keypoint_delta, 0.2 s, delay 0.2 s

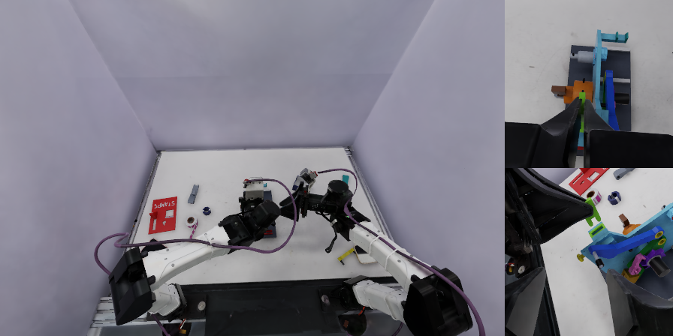R 103 642 328, -95 15 26, 30 53 79, 60. L -1 661 358, -4 40 92, 100 -3 5, 5. Camera 878, 0 79 62, 100 0 0

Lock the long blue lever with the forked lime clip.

R502498501501499508499494501 L499523484495472510505471511
